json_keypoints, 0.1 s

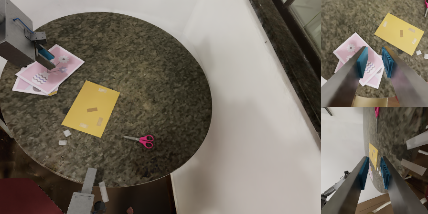R 395 -114 62, 78 54 -32, -26 -19 -95, 22. L 525 216 120, 43 -27 -86, -53 -85 0, 26. Camera 313 -204 666, 54 14 -83, 62 -74 28
{"right": {"points": [302.0, -178.8, 100.7, 400.7, -109.9, 82.0, 390.0, -118.0, 42.3]}, "left": {"points": [473.3, 248.3, 222.8, 513.2, 196.2, 119.8, 537.3, 234.8, 119.6]}}

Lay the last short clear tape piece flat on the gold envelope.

{"right": {"points": [249.5, -209.0, 66.8, 351.1, -141.8, 69.2, 345.8, -145.5, 27.7]}, "left": {"points": [473.3, 248.3, 222.8, 513.1, 196.0, 119.8, 537.4, 235.0, 119.6]}}
